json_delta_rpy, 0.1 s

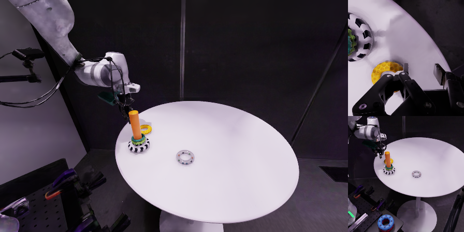R 514 231 72, 0 1 -100, -8 100 1, 46. Camera 254 -418 454, 60 63 -48, 72 -69 -1

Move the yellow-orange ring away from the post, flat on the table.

{"arm": {"position": {"x": 9.2, "y": -4.6, "z": 2.6}, "rotation": {"roll": 0.0, "pitch": -0.1, "yaw": -3.7}, "grip": 0.56}}
